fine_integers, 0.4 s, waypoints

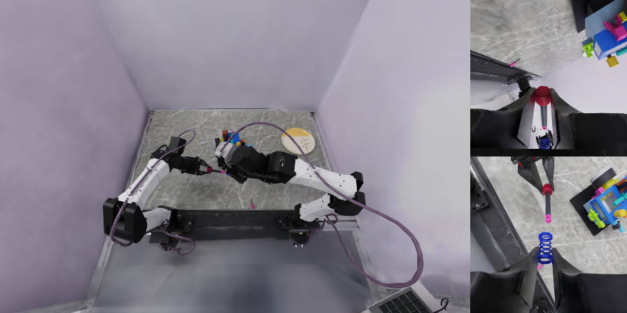R 134 16 290, 43 60 -67, 87 -48 13, 20. L 212 130 167, 21 -56 -80, 89 -22 39, 22. Camera -196 22 937, 53 -3 -85, -2 -100 2
13362,1646,28962,-22143,-13996,-10796,1969,21157,13016,16656,20618,14379,-2020,2162

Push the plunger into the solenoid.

14514,2440,28361,-22188,-13755,-11495,0,21516,12080,18584,20084,13558,-2357,0
